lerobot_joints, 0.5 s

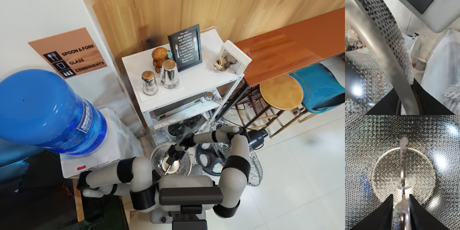R joints -55 20 -106 -89 -4 -2 -43, 183 36 -513, -43 25 -87, 53 85 -2, 19. L joints -19 69 -110 -116 -77 43 -16, 94 155 -544, 35 -20 -91, -53 76 -38, 11. Camera 36 56 680, 36 -2 -93, -3 -100 1
{"right_j1.pos": -54.6, "right_j2.pos": 20.1, "right_j3.pos": -105.9, "right_j4.pos": -88.8, "right_j5.pos": -4.0, "right_j6.pos": -1.8, "right_j7.pos": -42.9, "right_grip.pos": 21, "left_j1.pos": -19.3, "left_j2.pos": 69.2, "left_j3.pos": -109.7, "left_j4.pos": -115.5, "left_j5.pos": -77.3, "left_j6.pos": 42.8, "left_j7.pos": -16.1, "left_grip.pos": 12}

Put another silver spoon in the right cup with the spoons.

{"right_j1.pos": -48.2, "right_j2.pos": 16.8, "right_j3.pos": -105.1, "right_j4.pos": -80.6, "right_j5.pos": -7.4, "right_j6.pos": -5.2, "right_j7.pos": -41.5, "right_grip.pos": 24, "left_j1.pos": -19.3, "left_j2.pos": 69.2, "left_j3.pos": -109.7, "left_j4.pos": -115.5, "left_j5.pos": -77.3, "left_j6.pos": 42.8, "left_j7.pos": -16.1, "left_grip.pos": 0}
